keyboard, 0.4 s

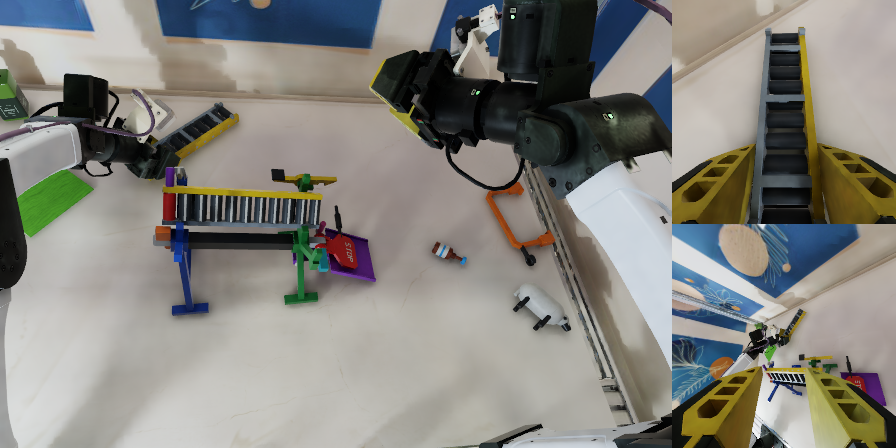R 105 350 407, -61 49 62, 68 73 9, 42. L -252 684 576, 44 71 55, 78 1 -63, 54. Camera 699, 10 84 54, 99 -12 0

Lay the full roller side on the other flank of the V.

R> a2 s1 l1 x2 L> d19 r39 s12 l3 x12
